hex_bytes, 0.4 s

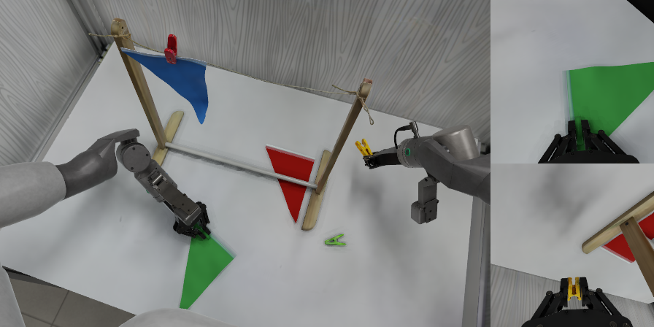R 290 773 350, -21 90 37, -91 -5 -41, 15. L -98 883 200, 55 67 -50, -68 1 -73, 9. Camera 897, 0 92 40, 100 0 0

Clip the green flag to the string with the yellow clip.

7817CE6E97D07E989FD908338077E08907558A0FFF
